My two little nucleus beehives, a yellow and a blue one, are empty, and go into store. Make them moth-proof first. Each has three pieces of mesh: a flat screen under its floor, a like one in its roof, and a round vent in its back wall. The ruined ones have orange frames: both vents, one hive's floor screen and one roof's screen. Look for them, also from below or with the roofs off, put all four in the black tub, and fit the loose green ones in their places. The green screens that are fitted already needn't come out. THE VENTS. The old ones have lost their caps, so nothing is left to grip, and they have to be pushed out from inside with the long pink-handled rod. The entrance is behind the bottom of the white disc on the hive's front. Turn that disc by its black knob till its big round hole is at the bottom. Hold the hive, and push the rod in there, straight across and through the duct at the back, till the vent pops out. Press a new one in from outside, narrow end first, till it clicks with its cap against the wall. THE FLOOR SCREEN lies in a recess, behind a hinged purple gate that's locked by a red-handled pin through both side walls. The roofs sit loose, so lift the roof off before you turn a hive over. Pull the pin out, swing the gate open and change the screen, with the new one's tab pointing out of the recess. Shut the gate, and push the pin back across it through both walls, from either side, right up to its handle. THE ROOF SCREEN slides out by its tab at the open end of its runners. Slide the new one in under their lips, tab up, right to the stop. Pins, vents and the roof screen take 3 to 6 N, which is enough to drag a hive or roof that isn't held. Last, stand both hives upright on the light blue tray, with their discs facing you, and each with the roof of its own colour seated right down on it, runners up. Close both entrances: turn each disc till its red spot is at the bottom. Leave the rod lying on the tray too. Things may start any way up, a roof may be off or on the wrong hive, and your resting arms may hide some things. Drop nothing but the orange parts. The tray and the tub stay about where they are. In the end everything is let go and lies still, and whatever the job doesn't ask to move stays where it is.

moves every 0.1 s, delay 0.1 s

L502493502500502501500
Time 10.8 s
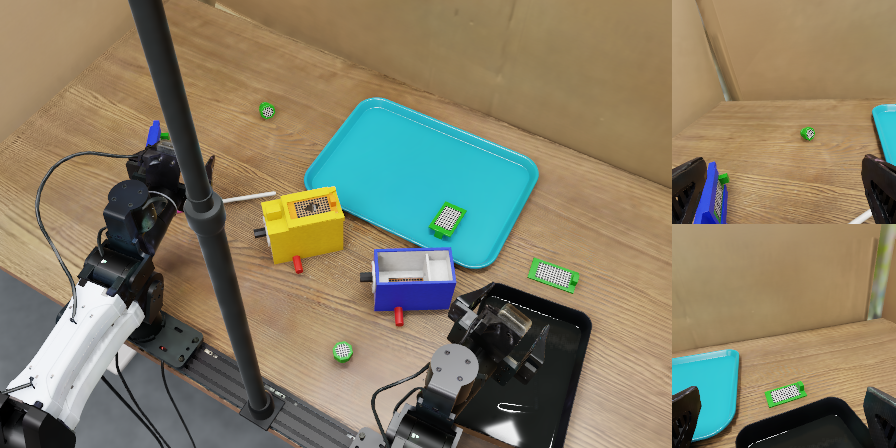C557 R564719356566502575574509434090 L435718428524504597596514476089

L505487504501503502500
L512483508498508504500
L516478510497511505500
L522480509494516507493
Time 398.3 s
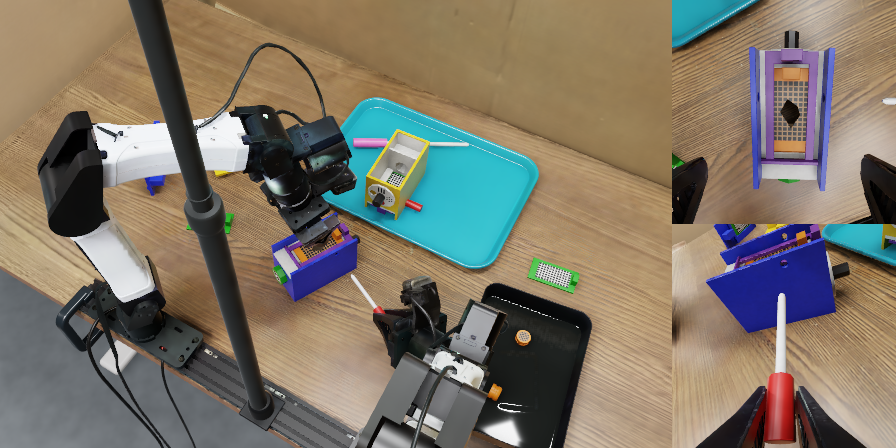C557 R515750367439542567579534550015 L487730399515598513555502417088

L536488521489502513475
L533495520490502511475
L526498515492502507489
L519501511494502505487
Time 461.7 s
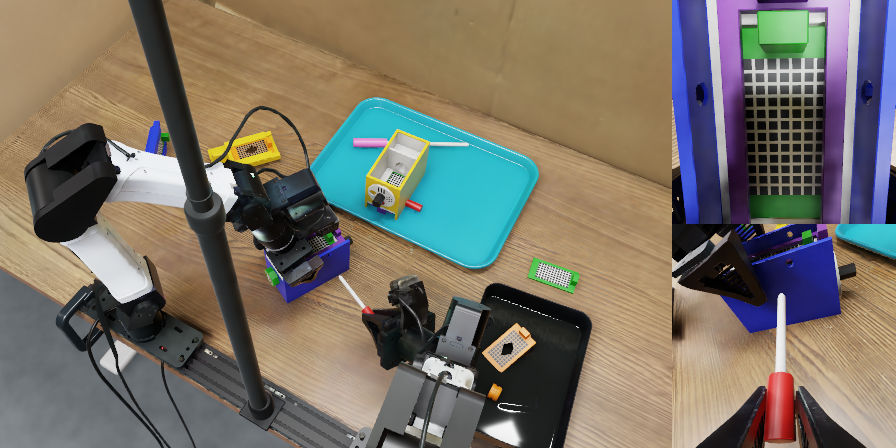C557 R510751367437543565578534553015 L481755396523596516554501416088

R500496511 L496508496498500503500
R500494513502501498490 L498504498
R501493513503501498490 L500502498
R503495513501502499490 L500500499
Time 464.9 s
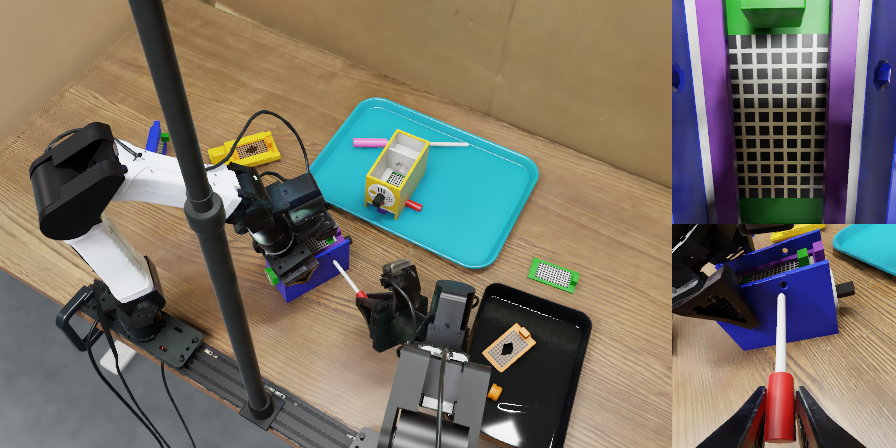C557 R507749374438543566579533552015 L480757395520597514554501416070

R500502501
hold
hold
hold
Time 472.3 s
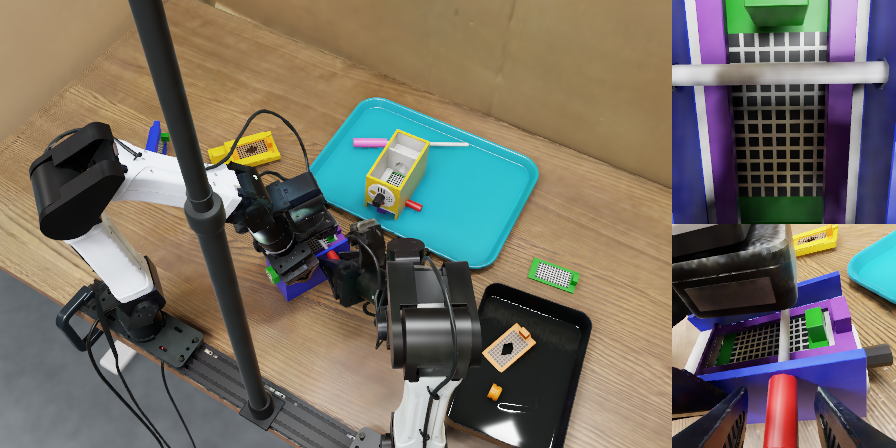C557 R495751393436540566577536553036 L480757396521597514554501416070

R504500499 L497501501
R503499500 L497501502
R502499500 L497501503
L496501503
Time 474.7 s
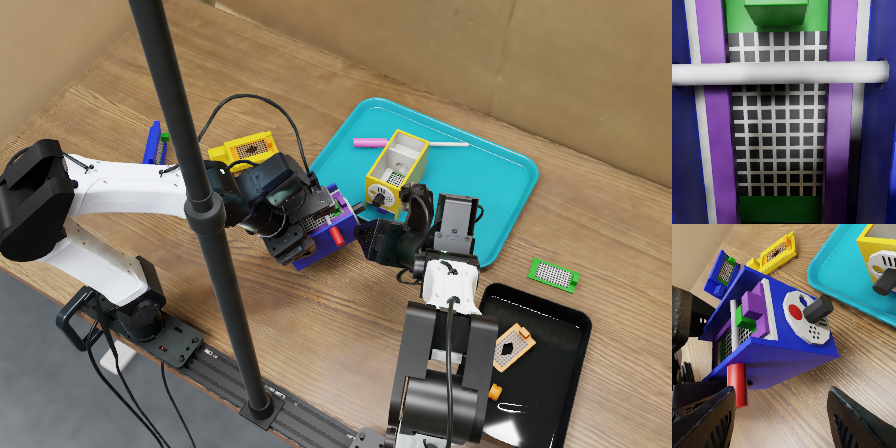C557 R510732396439551561575562523051 L484744404543585531543511411070

R507477523479507517506 L509487525520514488490
R507477523479508517507 L508492525518514490490
R508478523479508517505 L508496523517515492490
R508477521479509517507 L509495523518515492490
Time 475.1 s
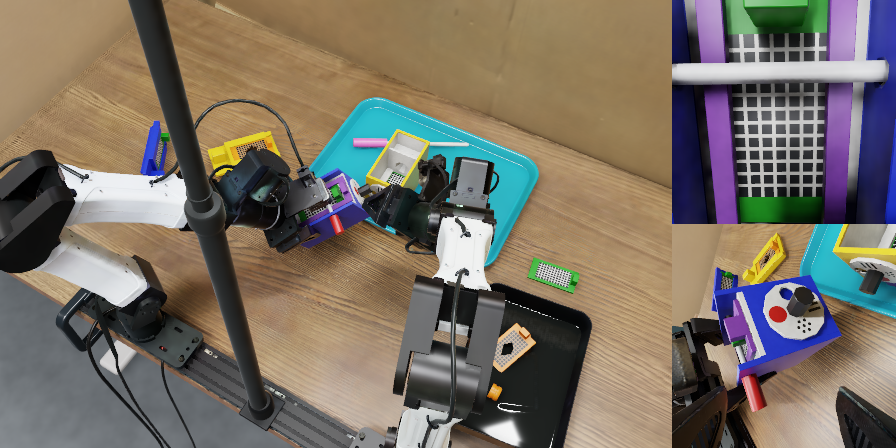C557 R514725402437557554567574499061 L487742413559570541535524410070

R508475521480509517505 L511495522518515491490
R507474520481509517508 L511495520518516491490
R506474520481509516506 L511495520517516490490
R505476519480510516507 L511494519517516490490
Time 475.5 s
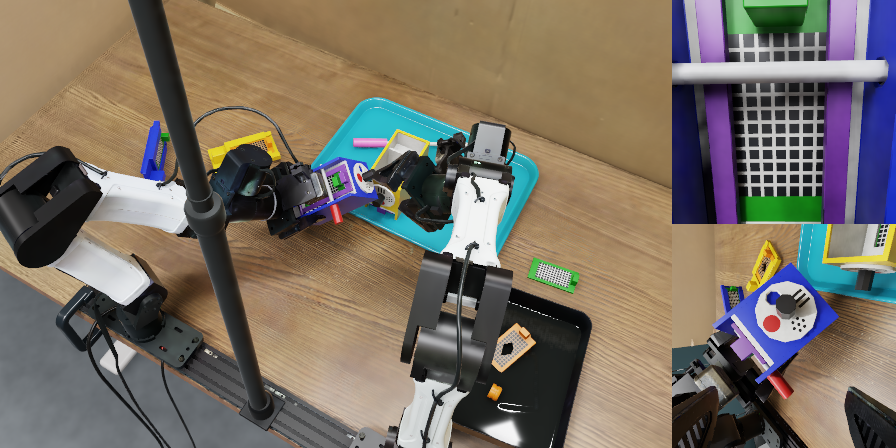C557 R518717407435560548556580476070 L490741421572552546529538412070

R505477519480510516505 L511494518517516490490
R505479519480510517507 L512494517517517490490
R505481520479511517505 L512495516517517490490
R503484521479511516507 L512494515516516490490
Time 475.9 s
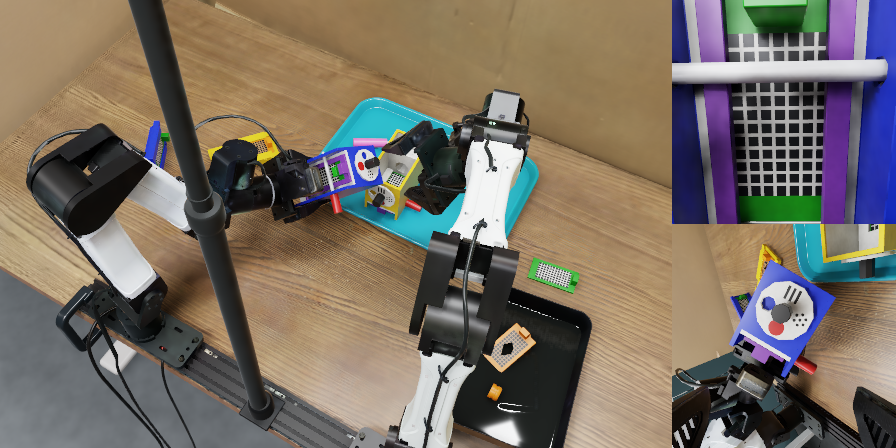C557 R521709412433561541540577451081 L493738430585529545524554419070

R502485522480511516506 L512492515515515491490
R491493522482508515507 L510493511511513493490
R482501521483505513500 L509491509508510494490
R480513516485503511500 L507490506506507495490
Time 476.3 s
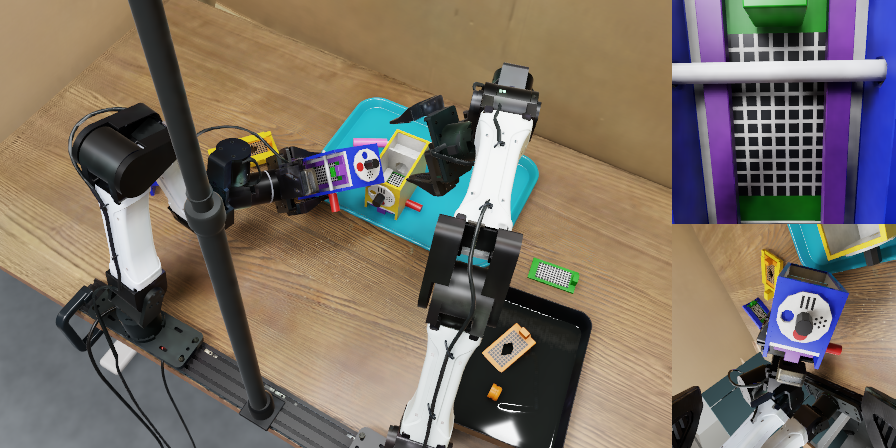C557 R522705418431561538527570434089 L495739432591520537519561423070

R480518512488502508500 L506490506504505496490
R483519509491501506500 L505490508504503496490
R486519507492501505500 L504489509504502497490
R487523505491500505500 L504490510504501497490
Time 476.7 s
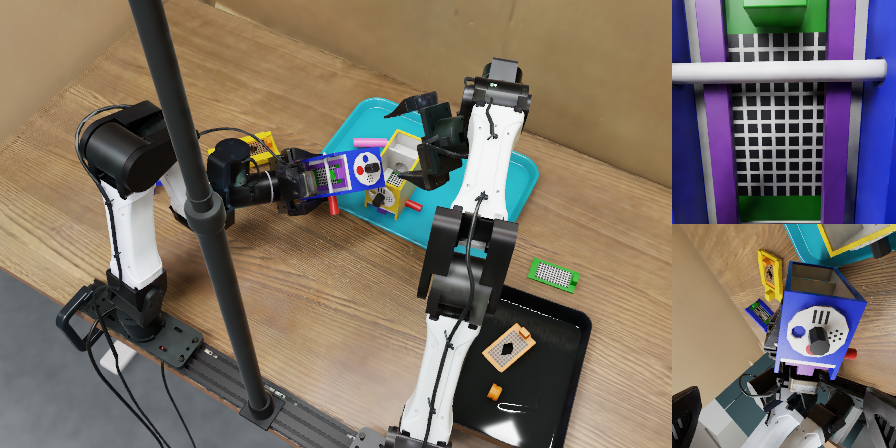C557 R519707421430561536523568430089 L495739431592518534517561423070

R488523503491500504500 L504489510503501497490
R489523504492500504500 L503492508502500498490
R490523504493499504500 L501496504
R490524504494499504500 L501499502
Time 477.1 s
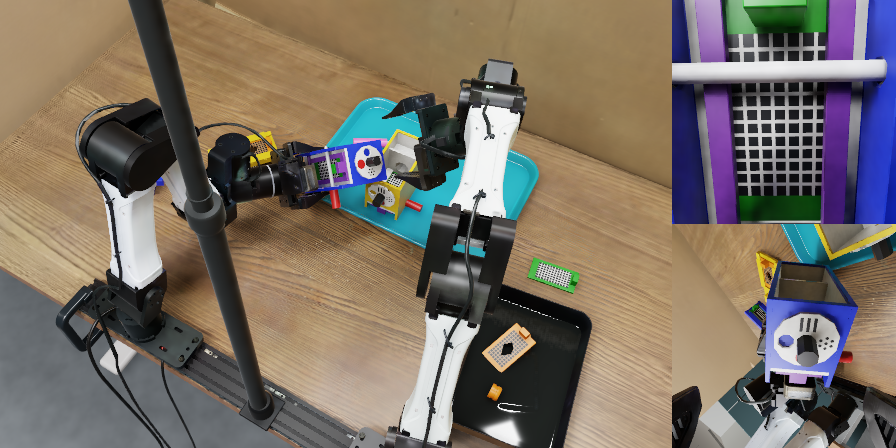C557 R519709422430561536522567429089 L496737434593515534518563424070

R490523503494499504500
R489522500493499504500
R489520499492499504500
R489517499493499504500
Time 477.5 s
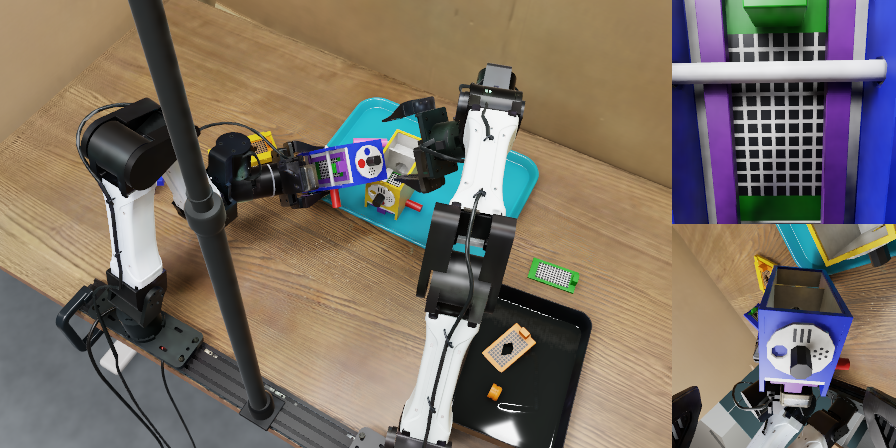C557 R519712423430561536521566428089 L496737434593515534517563424070

R489515500493498503500
R489515500494498503500
R490514500494498503500
R490513501495499503500
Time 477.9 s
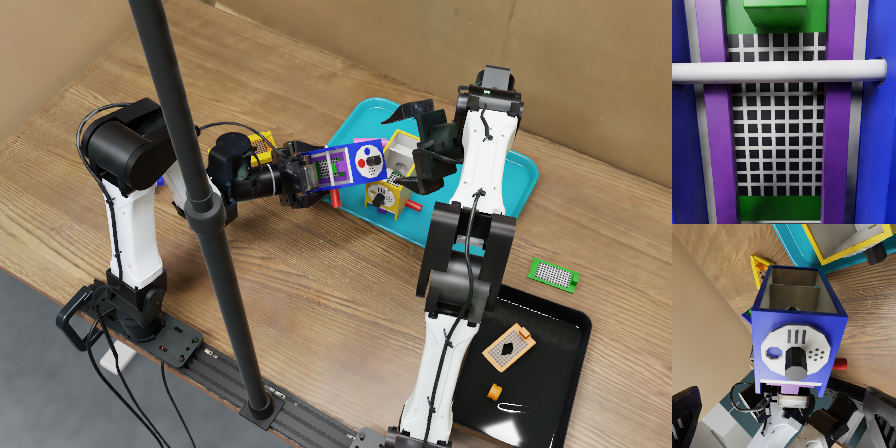C557 R518713422429562535521565427089 L496737434593515534518563424070

R492511501495499503500
R495506500497499503500
R497502500
R498498500
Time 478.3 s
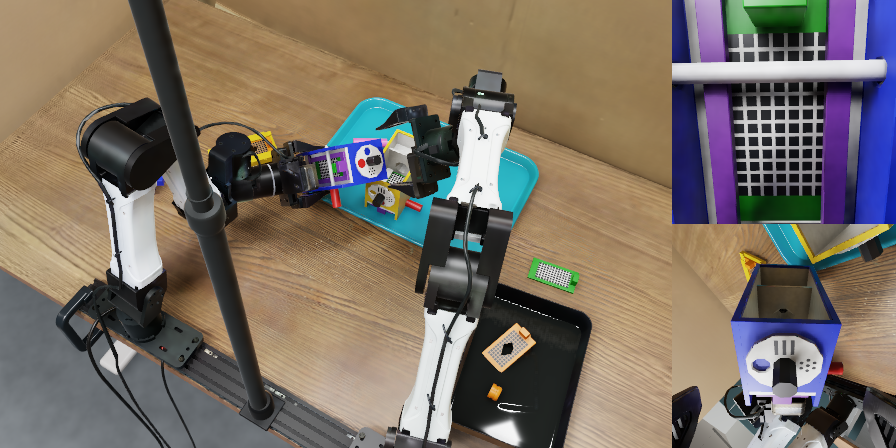C557 R516716423428562531521562425089 L496737434593515534518563424070

R499496500
R499497500
R500497500
R500498500
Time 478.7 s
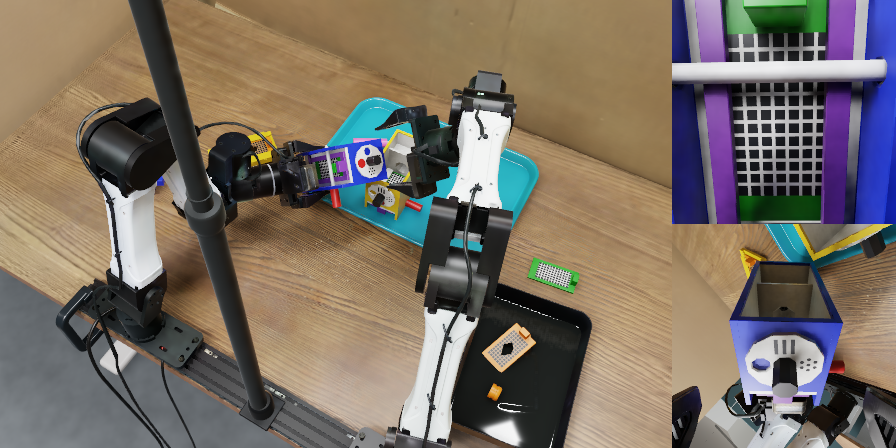C557 R516716422427561531520562425089 L496737434593515534518563424070

R500498500
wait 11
R498496500501501499500
R494494501502501499500
R488499502
R483504501500501500500
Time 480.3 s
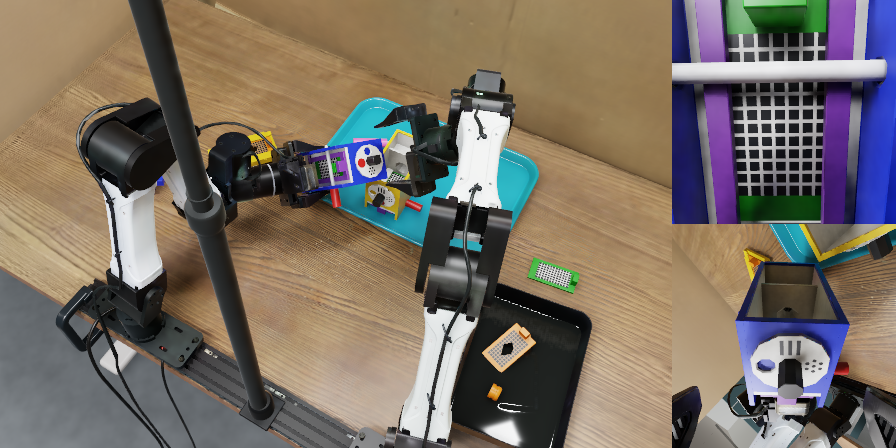C557 R515716424427560533520565426089 L496737434593515534518563424070

R480510500
R480514500497502501500
R484516500496502501500
R488515499495502500500
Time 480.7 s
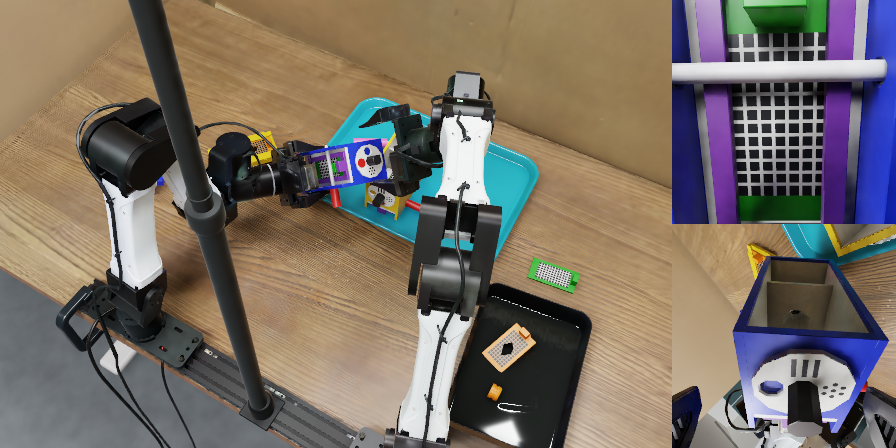C557 R509719426426559533519566427089 L496737434592515535518563424070

R487516498495501500500 L501498497
R486517497495500500500 L502498496
R485518495494499500500 L502497495500503499490
R484519495494499500500 L503497494500503498490
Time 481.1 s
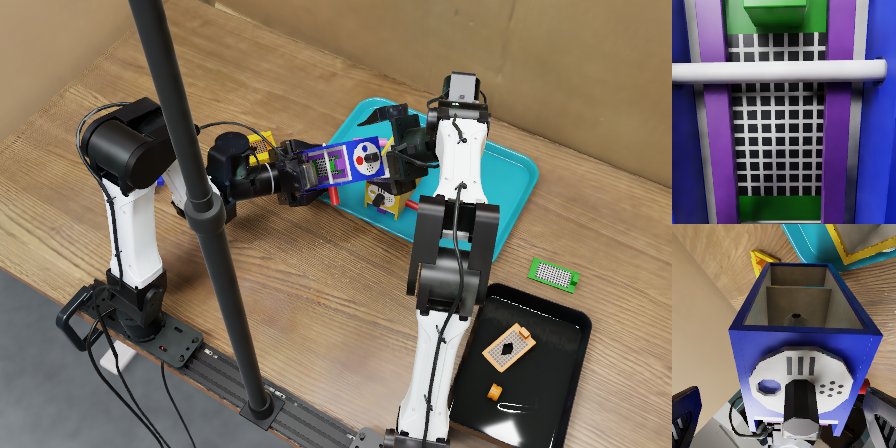C557 R509720428427559535517566427089 L495738436591516537519563425070

R481521496495498500500 L503496494500503498490
R481521495495498500500 L503497494500503498490
R480521494494498500500 L504495492500504498490
R478522493494497500500 L505495491500505498490
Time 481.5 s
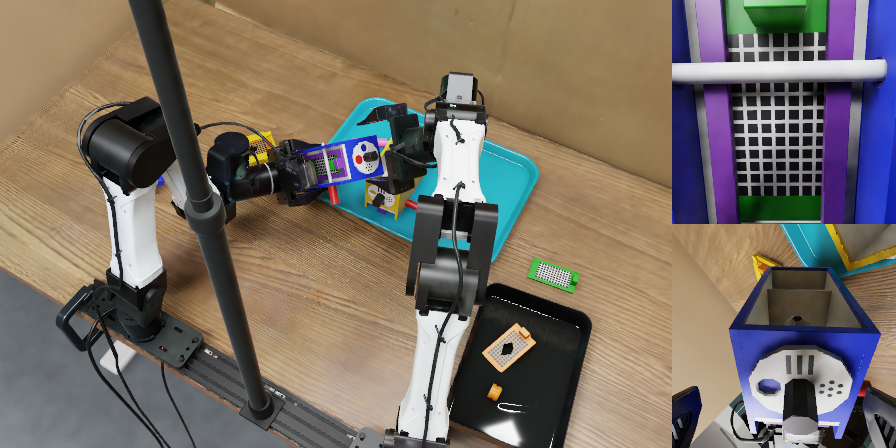C557 R508721429428559537517566427089 L494739437590517539520563425070

R478521492494497501500 L505493491500505498490
R479520491493497501500 L506493490500506498490
R479519490493496501500 L507492489501506497490
R480517490494496501500 L507490489501506497490
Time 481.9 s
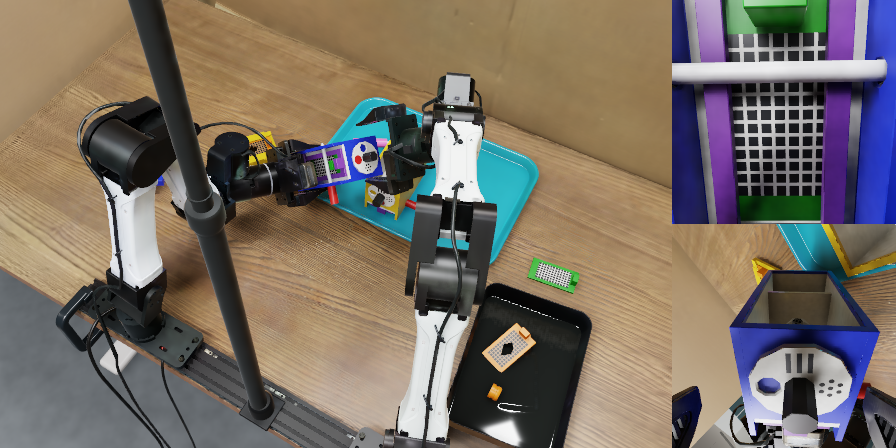C557 R508722430429560537517566427089 L494739437590518540520563425070

R480517490494496502500 L507491489501506497490
R480517490494496502500 L507490489501506497490
R480517490494496502500 L507490489501506497490
R480517490494496502500 L507490489501506497490
R488504491497496501500 L507490489501506497490
R496491492501496501500 L507490489501506497490
R500491491501497501500 L507490489501506497490
R507489494502498500500 L502495496
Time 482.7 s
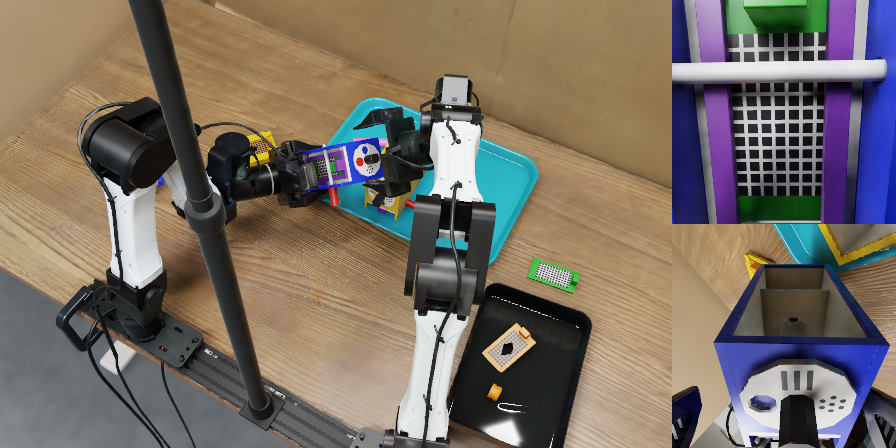C557 R507722428428560534517564425090 L496737434593515534518563424070

R511489494
R512489494502499499500 L498500503
R515490495503500498500 L498501504
R514490496503500498500 L498501504
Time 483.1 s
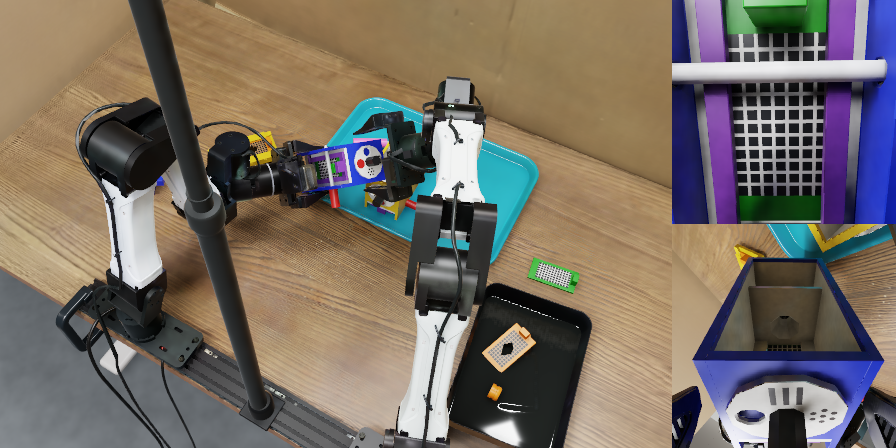C557 R508722425427561531518561423090 L496736434593514533517563424070

R511491497503500498500 L498502504
R509491497502500499500 L498502504
R507491495501500499500 L499502503
R507491495 L499501502
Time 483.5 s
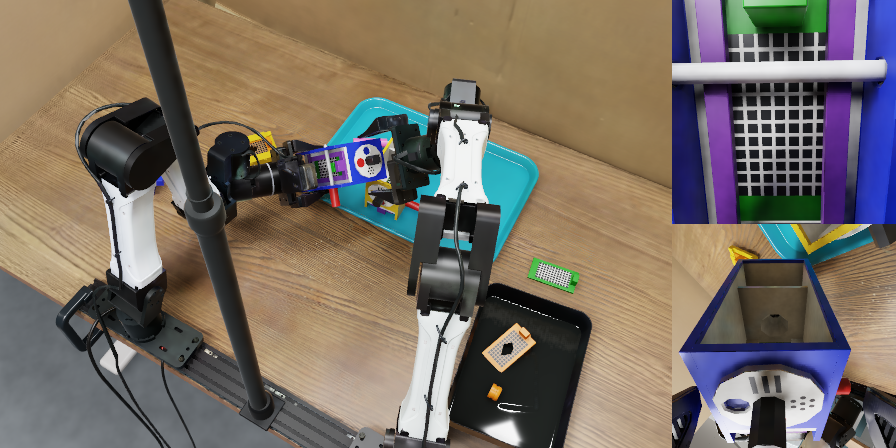C557 R509722423427562529519559422090 L496736434593515534518563424070

R507491498
R507490499503500499500
R507490499
R507490500503500499500
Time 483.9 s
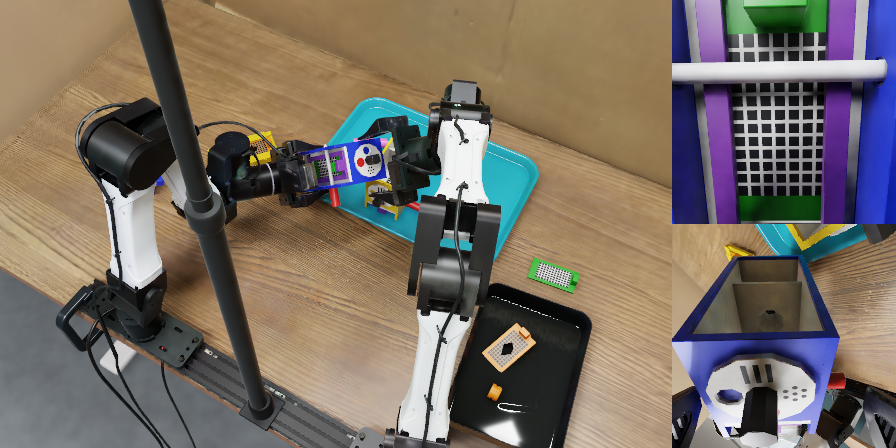C557 R509722423427562528519559422090 L496737434593515534518563424070

R507491500503500499500
R506492500503501499500
R504494500
R501495500
